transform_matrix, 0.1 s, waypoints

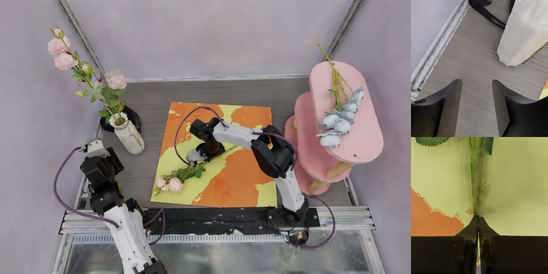R 278 -22 24, 0 2 -100, 86 51 1, 0. L 191 402 171, 82 38 -43, 42 -91 0, 40. Camera -156 13 955, 49 2 -87, -1 -100 -3
right matrix: -0.511 0.860 -0.003 0.278 0.860 0.511 0.022 -0.022 0.020 0.009 -1.000 0.024; gripper: 0.000
left matrix: 0.393 0.422 0.817 0.191 0.180 -0.906 0.382 0.402 0.902 -0.004 -0.432 0.171; gripper: 0.040

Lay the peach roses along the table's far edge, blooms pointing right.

right matrix: -0.512 0.859 -0.019 0.275 0.859 0.512 0.022 -0.023 0.028 -0.005 -1.000 0.037
left matrix: 0.390 0.419 0.820 0.192 0.179 -0.908 0.379 0.401 0.903 -0.001 -0.429 0.171
